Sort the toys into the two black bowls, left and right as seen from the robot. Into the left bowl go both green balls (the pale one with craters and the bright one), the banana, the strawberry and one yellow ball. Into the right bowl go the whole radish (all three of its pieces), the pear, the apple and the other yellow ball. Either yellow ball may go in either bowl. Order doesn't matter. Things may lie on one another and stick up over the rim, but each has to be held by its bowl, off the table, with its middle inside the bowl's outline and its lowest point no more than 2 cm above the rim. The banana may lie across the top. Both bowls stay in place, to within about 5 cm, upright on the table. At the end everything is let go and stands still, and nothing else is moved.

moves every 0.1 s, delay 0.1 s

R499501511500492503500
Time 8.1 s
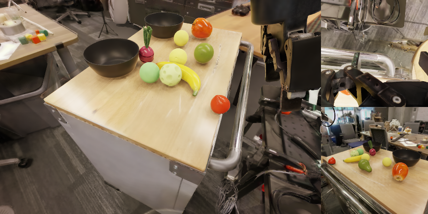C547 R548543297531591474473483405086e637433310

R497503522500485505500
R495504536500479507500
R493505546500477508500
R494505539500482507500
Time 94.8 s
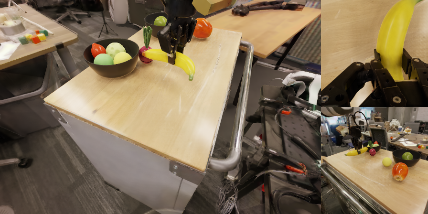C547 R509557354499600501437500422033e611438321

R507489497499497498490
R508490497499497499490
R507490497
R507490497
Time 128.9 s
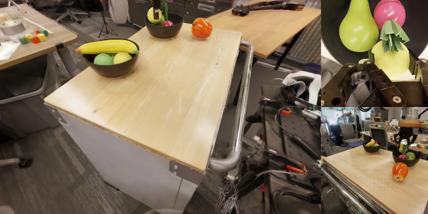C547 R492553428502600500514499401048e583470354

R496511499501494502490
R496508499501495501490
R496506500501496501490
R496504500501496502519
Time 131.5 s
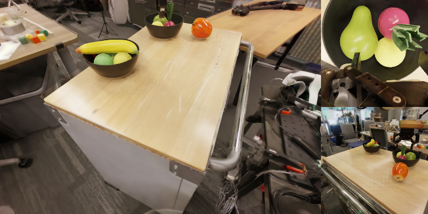C547 R498553430501600501515501401086e587464352

R549494489499510501500
R552495489500510501500
R554495489500511501500
R553495488500510501500
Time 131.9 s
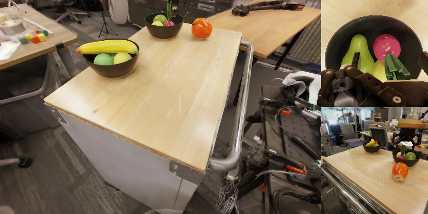C547 R511552429501600501508501400086e594456349

R553495488499511501500
R550496489499511501500
R544496490500510502500
R537496491500510502500
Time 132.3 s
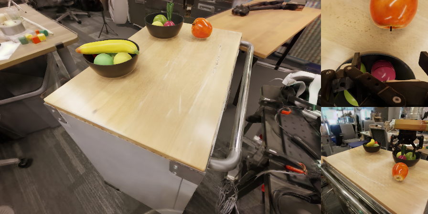C547 R527552428502600500498500400086e602449345

R531496491500509502500
R525496492500509502500
R521496494500508502500
R515496496500507502500
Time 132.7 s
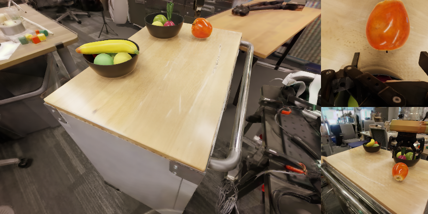C547 R534552427501600500493500400086e606445342

R513496497500506501500
R511495497500507501500
R511495498501507501500
R511495498501507501500
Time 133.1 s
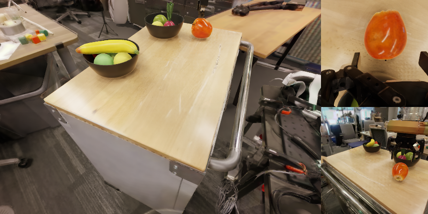C547 R538552426501600500489500401086e609444341

R512495499501507501500
R510495499501506501500
R507495500501505501500
R504495500501504501500
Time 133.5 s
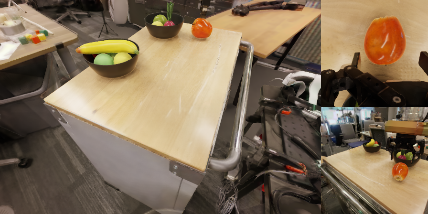C547 R540552426501600500485500401086e610443340

R503495500501503501500
R503496501500503501500
R503496501
R502496500
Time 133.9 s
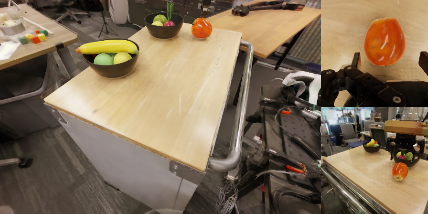C547 R541552426501600500484500401086e610443340

R501497500
R500498499
hold
hold
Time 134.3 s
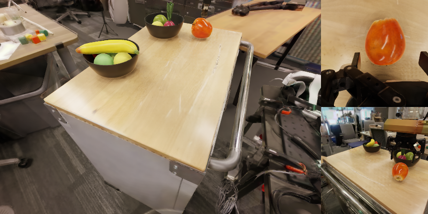C547 R541551426500600500482500402086e611442339

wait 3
R500509500
R500518500
R499530501
R498540502
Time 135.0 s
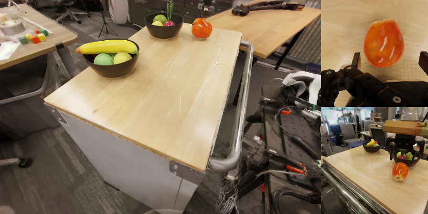C547 R541553425500600500482500402086e611442339

R497541503501500500500
R497538504
R497526503
R496515503
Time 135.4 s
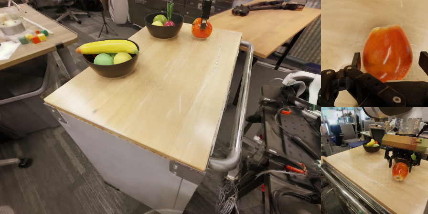C547 R542563425500600500481500402086e608444342

R496507503500499500460
R495503503500499500460
R495503503500499500460
R496503503500499500460
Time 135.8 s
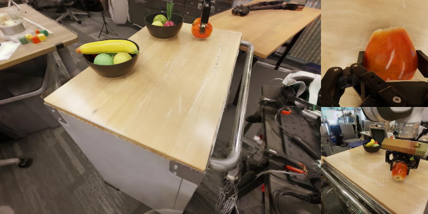C547 R542565425500600500480500402073e607445342

R496504502500499500460
R496504502500499500460
R496504502500499500460
R496504502
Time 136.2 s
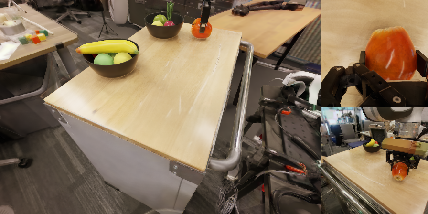C547 R542565425500600501480500402071e607445342

R497504502
R497504502
R498504502
R498496502
R498488502
R494475502500505500490
R492463502499510500490
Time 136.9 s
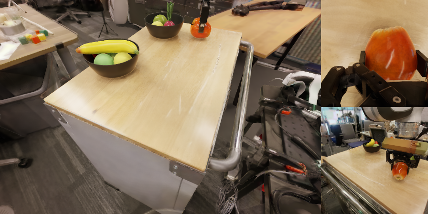C547 R540564426500600501481501402070e607445342

R489456501499514499490
R486452499498517499490
R491462496498513499490
R496473494499508498490
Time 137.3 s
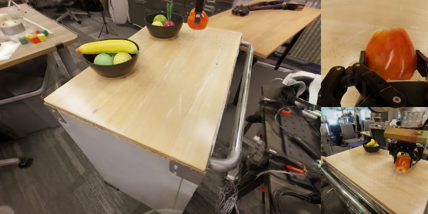C547 R536556428499600501470501405070e607445342

R502484493499505498490
R505489493498503498490
R506490493498503498490
R506490494499502498490
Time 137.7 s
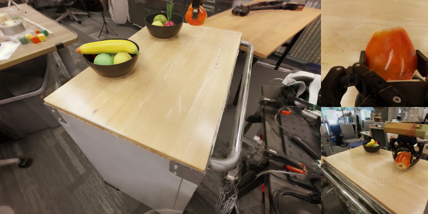C547 R534553428499600501466501406070e607445342

R505490495
R504491496
R504494498
R503498499
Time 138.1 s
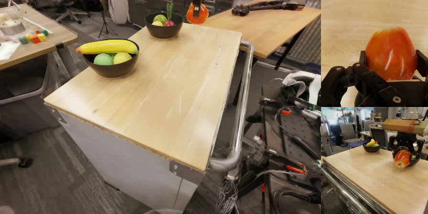C547 R535551427499600500464500407070e608444341

R503501500
R502503500
R502503500
R502503500
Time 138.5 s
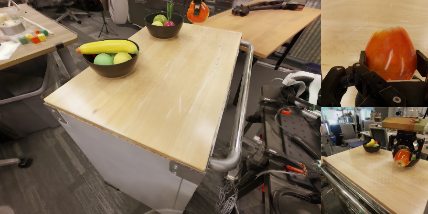C547 R536550427500600500464500407070e608444340

R501503500
hold
hold
hold
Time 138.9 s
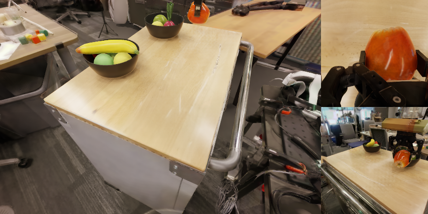C547 R536550426500600500464500407070e608444340

hold
hold
hold
hold
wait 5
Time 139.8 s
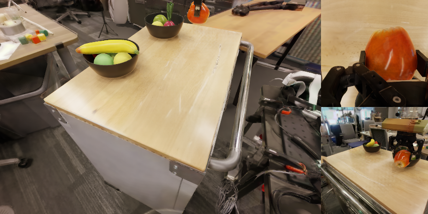C547 R536550427500600501464501407070e608444340

R493494504500506500490
R486487508500513500490
R474475516500517500490
R464466522499519499490
R456460528498520499490
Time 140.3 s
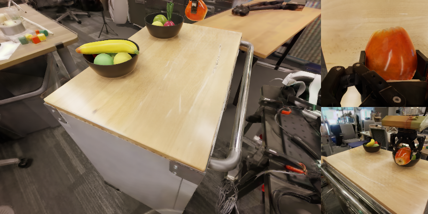C547 R532546428499600502453502411070e607444341

R449458533497521499490
R448468534497520499490
R447479533496519499490
R454491528496515498490
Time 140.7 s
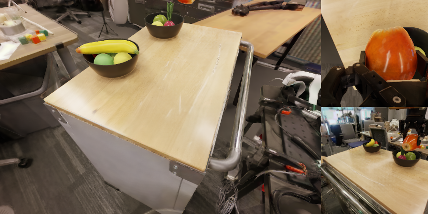C547 R519532437499600503434502425070e600450346

R466515520496514498490
R478531513497514499490
R487539507497513499490
R491537504497509500490
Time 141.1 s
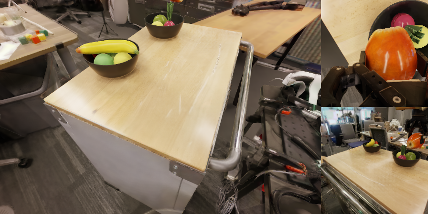C547 R513536441501600503425502434070e593458351

R492530502498505501490
R493524501498502502490
R494520500
R495515498
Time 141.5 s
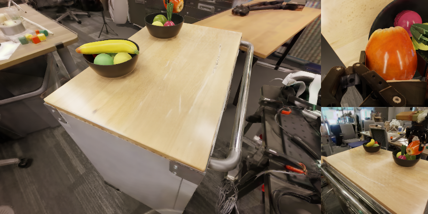C547 R512545442502600502422503438070e591461353

R496513498
R496513497
R496513497
R496514497
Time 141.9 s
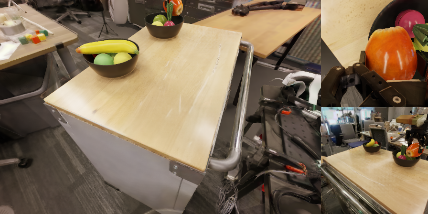C547 R511548442501600502421502438070e590462353

R496514497
R497512498
R497510498
R496507498498500501514
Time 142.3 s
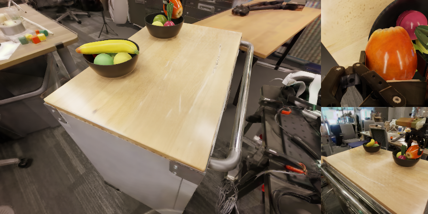C547 R511550442501600502421503438070e590462353

R496506498498500501514
R496505498498500501514
R496505498498500501510
R497504499
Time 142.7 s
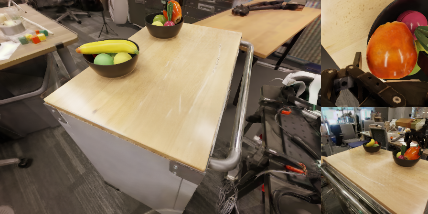C547 R511551442501600502421502438084e590462353

R498503500
R498501500
R499500501
R499499501
